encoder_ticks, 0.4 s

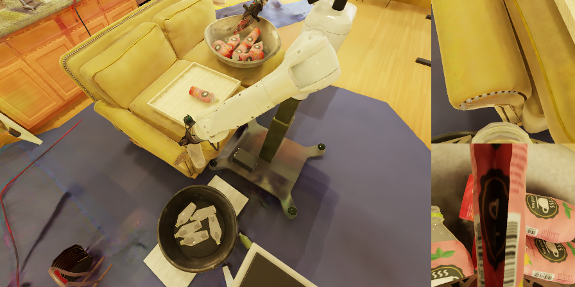R joints -58 -14 65 -90 15 6 68, 490 -336 420, 42 45 -79, 91 -18 38, 18. L joints 67 32 -21 -87 -81 1 -43, 303 588 390, 52 -15 -84, -34 -94 -5, 29. Camera -50 938 1127, 28 -44 -85, -86 -50 -2
1388,1886,2786,1028,2224,2114,2827,18,2810,2409,1810,1056,1128,2057,1563,29

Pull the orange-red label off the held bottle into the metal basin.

1383,1911,2786,1106,2208,2046,2839,6,2820,2432,1883,1006,1171,2020,1698,19
